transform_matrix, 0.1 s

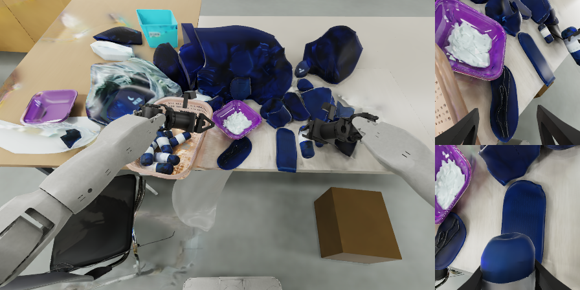R 633 -272 129, 45 42 -79, -4 -87 -49, 39. L 648 100 181, 29 -78 -55, -60 -60 53, 56. Base. Head 0 57. Camera 158 60 799, 54 0 -84, -1 -100 -1
right matrix: 0.892 -0.038 0.450 0.633 -0.250 -0.872 0.422 -0.272 0.376 -0.489 -0.787 0.129; gripper: 0.039
left matrix: 0.748 -0.596 0.292 0.648 -0.172 -0.600 -0.782 0.100 0.641 0.535 -0.551 0.181; gripper: 0.056
base: 0.000 0.000 0.000
head: 0.000 1.000

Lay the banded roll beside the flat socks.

right matrix: 0.899 -0.065 0.434 0.626 -0.204 -0.937 0.282 -0.311 0.388 -0.342 -0.856 0.115; gripper: 0.027
left matrix: 0.687 -0.669 0.284 0.661 -0.306 -0.621 -0.722 0.132 0.659 0.409 -0.631 0.186; gripper: 0.057
base: 0.000 0.000 0.001
